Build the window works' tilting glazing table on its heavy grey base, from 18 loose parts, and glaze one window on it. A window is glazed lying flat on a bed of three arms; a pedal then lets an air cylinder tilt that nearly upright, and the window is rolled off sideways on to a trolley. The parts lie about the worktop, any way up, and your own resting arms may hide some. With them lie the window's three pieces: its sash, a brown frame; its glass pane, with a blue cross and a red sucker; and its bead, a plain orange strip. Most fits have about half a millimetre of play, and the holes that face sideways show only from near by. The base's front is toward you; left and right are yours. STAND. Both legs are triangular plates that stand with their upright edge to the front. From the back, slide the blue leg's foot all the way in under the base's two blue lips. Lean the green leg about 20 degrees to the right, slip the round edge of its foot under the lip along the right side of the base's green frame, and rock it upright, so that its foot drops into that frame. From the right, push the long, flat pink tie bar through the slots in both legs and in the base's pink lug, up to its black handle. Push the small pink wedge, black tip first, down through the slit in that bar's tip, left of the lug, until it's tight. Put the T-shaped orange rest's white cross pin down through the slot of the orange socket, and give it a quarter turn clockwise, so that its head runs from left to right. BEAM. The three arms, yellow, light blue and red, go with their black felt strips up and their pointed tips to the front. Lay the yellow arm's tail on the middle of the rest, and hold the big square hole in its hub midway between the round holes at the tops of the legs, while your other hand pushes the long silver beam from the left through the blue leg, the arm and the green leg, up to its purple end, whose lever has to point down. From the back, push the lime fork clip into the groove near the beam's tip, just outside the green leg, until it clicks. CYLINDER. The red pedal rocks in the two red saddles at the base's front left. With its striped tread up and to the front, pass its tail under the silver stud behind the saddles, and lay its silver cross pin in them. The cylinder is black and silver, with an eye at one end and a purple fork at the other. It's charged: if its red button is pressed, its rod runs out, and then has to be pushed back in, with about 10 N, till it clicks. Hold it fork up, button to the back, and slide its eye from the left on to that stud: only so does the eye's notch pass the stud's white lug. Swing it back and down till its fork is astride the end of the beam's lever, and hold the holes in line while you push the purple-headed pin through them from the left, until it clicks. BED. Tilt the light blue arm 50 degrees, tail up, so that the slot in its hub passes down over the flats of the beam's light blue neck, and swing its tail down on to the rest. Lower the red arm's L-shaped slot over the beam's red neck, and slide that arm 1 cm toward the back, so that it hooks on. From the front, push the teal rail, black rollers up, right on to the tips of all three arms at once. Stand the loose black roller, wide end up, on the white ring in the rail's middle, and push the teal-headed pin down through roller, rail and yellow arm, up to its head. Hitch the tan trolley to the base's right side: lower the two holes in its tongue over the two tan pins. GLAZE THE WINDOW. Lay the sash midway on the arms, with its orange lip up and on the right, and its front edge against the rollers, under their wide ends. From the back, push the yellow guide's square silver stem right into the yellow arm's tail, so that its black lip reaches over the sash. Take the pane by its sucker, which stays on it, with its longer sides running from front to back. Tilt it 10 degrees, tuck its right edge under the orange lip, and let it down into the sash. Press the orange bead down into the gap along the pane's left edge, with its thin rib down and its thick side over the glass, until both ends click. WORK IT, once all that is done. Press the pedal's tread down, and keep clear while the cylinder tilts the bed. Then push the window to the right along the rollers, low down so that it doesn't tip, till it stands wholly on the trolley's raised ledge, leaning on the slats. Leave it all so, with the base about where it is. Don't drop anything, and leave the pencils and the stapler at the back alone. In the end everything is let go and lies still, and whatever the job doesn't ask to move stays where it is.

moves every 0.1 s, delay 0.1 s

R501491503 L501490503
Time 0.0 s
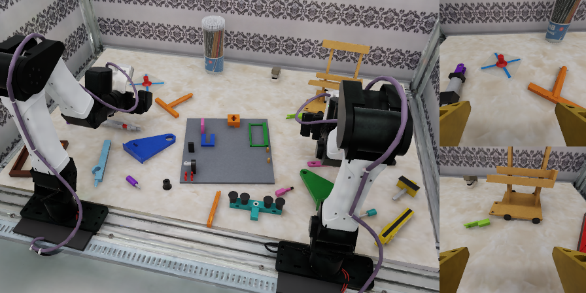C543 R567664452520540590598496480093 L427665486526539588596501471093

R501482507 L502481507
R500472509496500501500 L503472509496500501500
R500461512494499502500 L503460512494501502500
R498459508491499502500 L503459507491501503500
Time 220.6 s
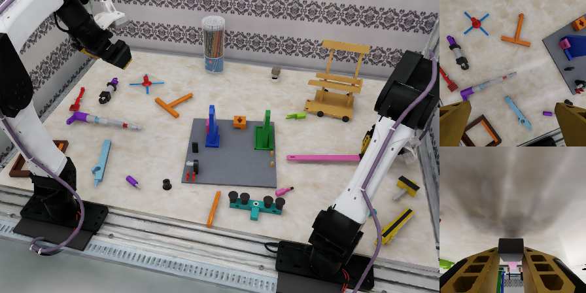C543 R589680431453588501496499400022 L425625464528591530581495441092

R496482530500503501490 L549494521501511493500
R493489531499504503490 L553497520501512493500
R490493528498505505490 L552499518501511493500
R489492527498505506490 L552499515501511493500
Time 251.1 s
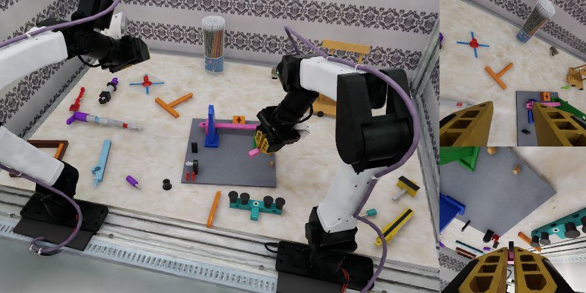C543 R517658419459591505547525415004 L442626469538562569589454492042

R487482548528508499496 L545490501505493472500
R486480550530509501496 L544489499504494470500
R486479549530510502496 L542487497503494469500
R486476549530511504496 L540485495502494469500
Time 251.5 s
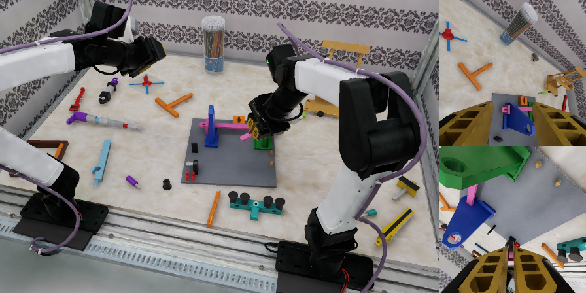C543 R511654431461587530542545422004 L455625466549551571576435494042

R485469548531512506496 L539484491501495469500
R485464548532512508496 L537484489500496468500
R485458545532512510496 L535484487498497468500
R485453543532512512496 L533484485497498469500
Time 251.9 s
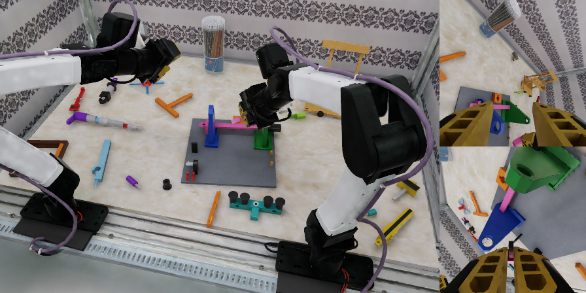C543 R506649442461576553533565431004 L466624462559539570557418498042

R486449538532512513496 L531484482497499470500
R486445535532512515496 L529486481496499471500
R488441530532512517496 L524489481495500474500
R489438526532512518496 L521489482495500476500
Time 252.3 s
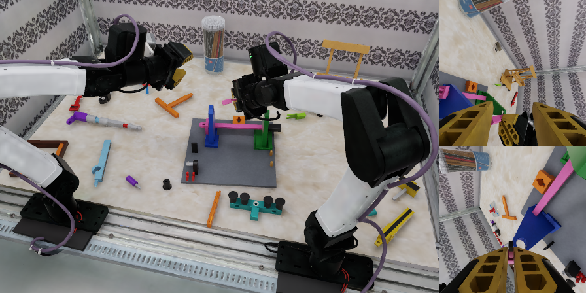C543 R501641450460557572519582446004 L475621455568528568536407503042

R494449519525509514496 L513491489497500483500
R496448515524508515496 L511493490498500485500
R498450512524507515496 L509494491499500487500
R498456508521505513496 L509497490499501489500
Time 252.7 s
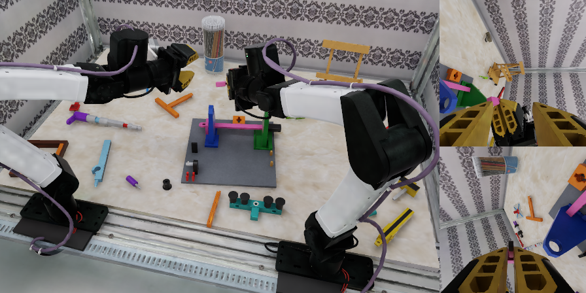C543 R498632454460539583506591459004 L478620452571522566523403507042

R497457505520504513496 L508497490499501490500
R497457504520504513496 L507496491499501490500
R499461502518503511496 L507497492499501492500
R500464501517503510496 L506497492499501492500
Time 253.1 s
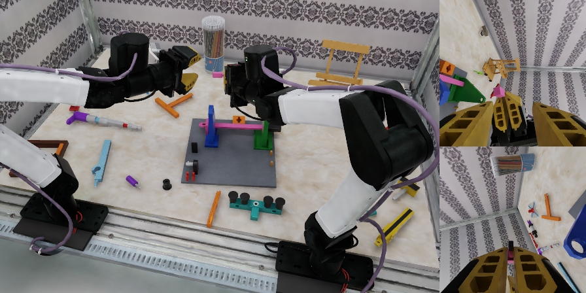C543 R496627454459527587497595469004 L480619450574519565518402509042

R500465500517502510496 L506498492499501492500
R500470498517501508496 L506498492499501492500
R500473497517500507496 L505499492500501493500
R502477498516500505496 L504498494500500494500
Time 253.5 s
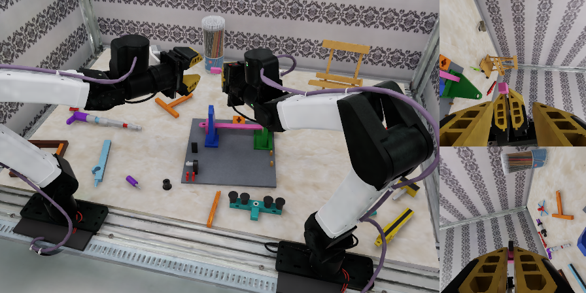C543 R495625454459518589493597477004 L481619448575517564514401510042

R502480499515500504496 L503499495501500495500
R502483499513499502496 L503499496501500496500
R501486499512499501496 L503500496501500496500
R501487500510499500496 L503500496501500496500
